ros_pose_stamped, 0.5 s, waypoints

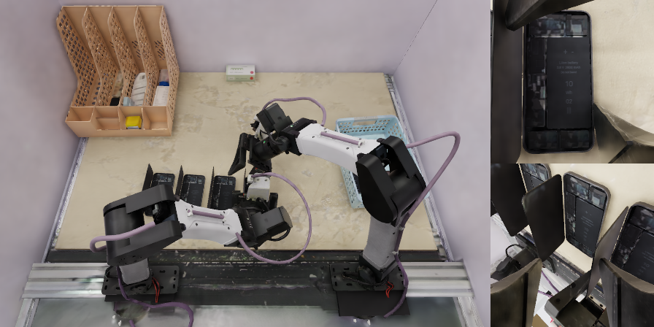R 278 37 91, 2 65 -76, -6 -75 -65, 60. L 203 -2 19, 80 -6 -60, -7 -100 0, 72. Camera -111 33 859, 48 -1 -88, -2 -100 1
right_pose: {position: {x: 0.2780, y: 0.0371, z: 0.0911}, orientation: {x: -0.936, y: 0.031, z: 0.001, w: 0.350}}
right_gripper: {position: 0.0603}
left_pose: {position: {x: 0.2027, y: -0.0022, z: 0.0188}, orientation: {x: 0.894, y: -0.033, z: 0.447, w: 0.017}}
left_gripper: {position: 0.0722}

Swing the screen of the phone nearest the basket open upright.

right_pose: {position: {x: 0.2861, y: 0.0460, z: 0.0874}, orientation: {x: -0.935, y: 0.035, z: -0.007, w: 0.354}}
left_pose: {position: {x: 0.1857, y: 0.0072, z: -0.0038}, orientation: {x: 0.916, y: -0.065, z: 0.395, w: 0.000}}
left_gripper: {position: 0.0653}
